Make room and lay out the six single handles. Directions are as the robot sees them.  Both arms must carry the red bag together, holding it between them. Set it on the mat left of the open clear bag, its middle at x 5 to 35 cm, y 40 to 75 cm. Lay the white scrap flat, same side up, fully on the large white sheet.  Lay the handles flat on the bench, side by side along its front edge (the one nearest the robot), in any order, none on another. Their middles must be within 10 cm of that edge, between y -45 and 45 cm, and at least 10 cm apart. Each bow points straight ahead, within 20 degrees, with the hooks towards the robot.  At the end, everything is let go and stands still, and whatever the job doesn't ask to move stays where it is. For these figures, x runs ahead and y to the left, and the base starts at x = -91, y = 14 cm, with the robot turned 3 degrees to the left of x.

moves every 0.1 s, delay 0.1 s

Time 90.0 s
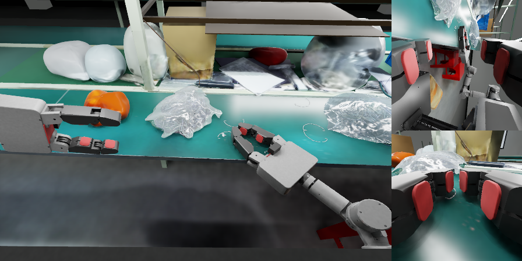C546 R540635385441505580580501560035e600634228 L434607353593531517532405499106e333590268 E500546

R500500500500500500510
hold
R500501500500500500516
hold
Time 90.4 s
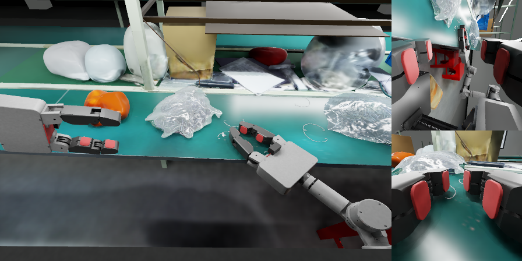C546 R540635385441505580580501559040e600634228 L434607353593531517532405499106e333590268 E500546

hold
R500500500500500500517
hold
hold
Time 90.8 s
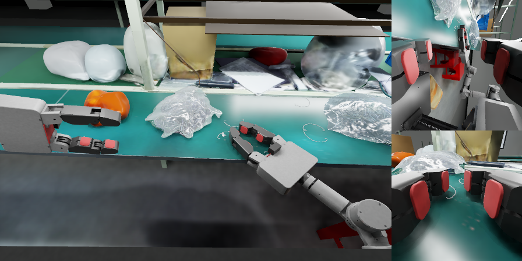C546 R540635385441505580580501560009e600634228 L434607353593531517532405499106e333590268 E500546

R500501500500500500522
R500501500500500500495
hold
R500500500500500500524
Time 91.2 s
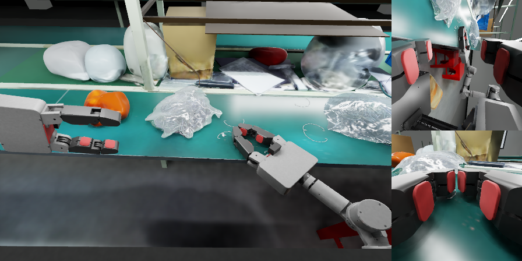C546 R540635385441505580580502559041e600634228 L434607353593531517532405499106e333590268 E500546

hold
R500501500500500500505
R500501500500500500522
hold
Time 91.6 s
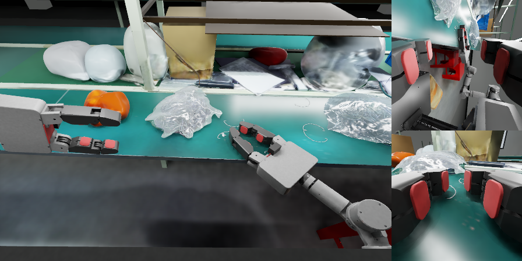C546 R540635385441505580580502559027e600634228 L434607353593531517532405499106e333590268 E500546

R500501500500500500507
R499500500500500500510
hold
R500501500500500500512
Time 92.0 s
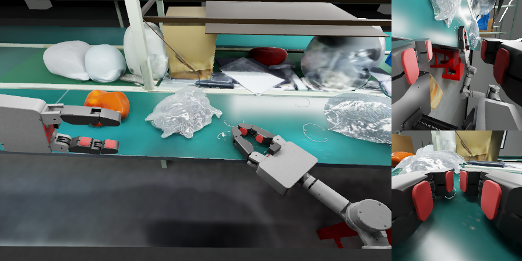C546 R540635385440505580580501560036e600634228 L434607353593531517532405499106e333590268 E500546

R501501500500500500509
hold
R500500500500500500518
hold
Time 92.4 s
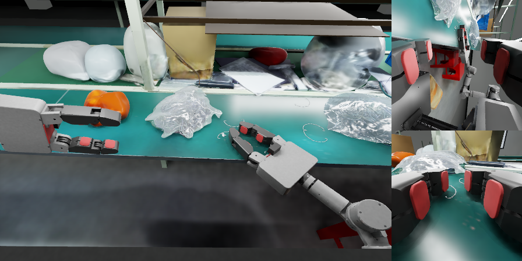C546 R540635384440505580580502560039e600634228 L434607353593531517532405499106e333590268 E500546

hold
R500500500500500500518
R500500500500500500495
hold
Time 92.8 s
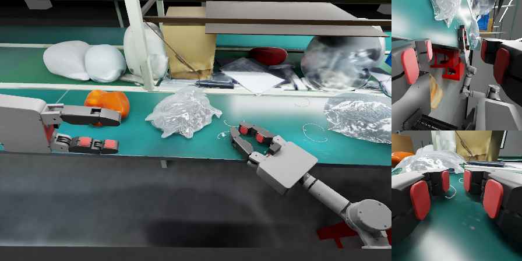C546 R540635384441505580580502559011e600634228 L434607353593531517532405499106e333590268 E500546

R500501500500500500521
R500501500500500500495
hold
R500501500500500500525
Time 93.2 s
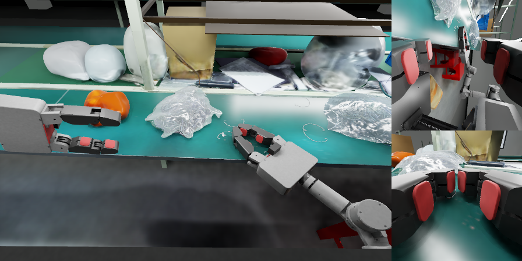C546 R540635384441505580580502559041e600634228 L434607353593531517532405499106e333590268 E500546

hold
R499500500500500500507
R500500500500500500513
R500501500500500500495
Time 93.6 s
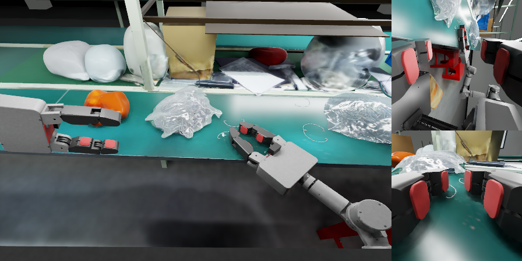C546 R540636384440505580580501560019e600634227 L434607353593531517532405499106e333590268 E500546

R500501500500500500514
R500500500500500500507
hold
R500500500500500500518
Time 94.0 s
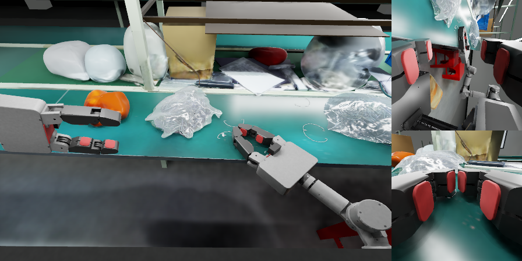C546 R540636384441505580580501560041e600634227 L434607353593531517532405499106e333590268 E500546

hold
hold
R500501500500500500522
R500501500500500500495
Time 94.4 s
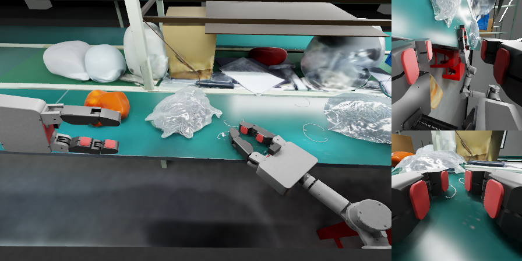C546 R540636384441505580580501559036e600634227 L434607353593531517532405499106e333590268 E500546

hold
R500500500500500500523
hold
R500501500500500500508
